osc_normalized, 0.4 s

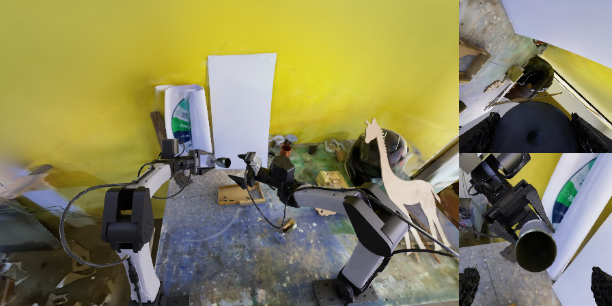R 404 15 234, 52 85 -8, 84 -50 22, 93. L 477 113 194, 30 -89 -34, 67 -6 74, 60. Camera -59 71 810, 68 -5 -73, -9 -100 -2

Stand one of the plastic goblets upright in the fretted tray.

[0.001, 0.000, 0.004, 0.000, 0.000, 0.000, -1.00, 0.003, 0.002, 0.001, -0.002, -0.005, 0.006, -0.14]
